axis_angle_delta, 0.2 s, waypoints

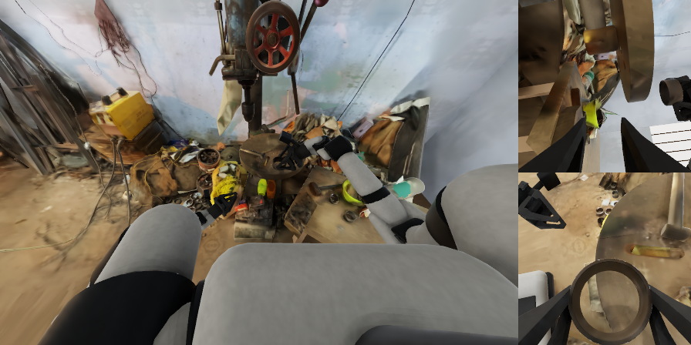R 531 -25 336, 15 73 -67, 98 -21 -1, 60. L 458 180 188, 73 -68 0, -11 -12 99, 30. Base. Camera 64 61 756, 69 1 -72, 1 -100 0

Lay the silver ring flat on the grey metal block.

right position: -0.2 -0.2 0.8; rotation: 0.48 -0.82 0.32 0.2; gripper: 1.9
left position: 0.0 0.0 0.0; rotation: 0.81 0.56 -0.18 0.7; gripper: 2.9
base: 0.0 0.0 0.0
